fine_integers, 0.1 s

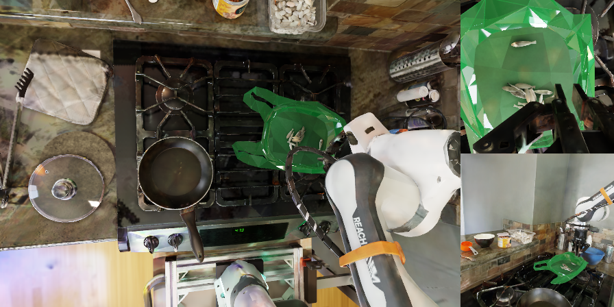R 435 -188 162, -2 0 -100, -96 30 2, 16. Camera 452 209 770, -1 -21 -98, 0 -98 21
43499,-18761,16168,18531,-25139,-129,1586

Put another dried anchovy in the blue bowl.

43758,-16446,15668,19404,-24707,-34,1626
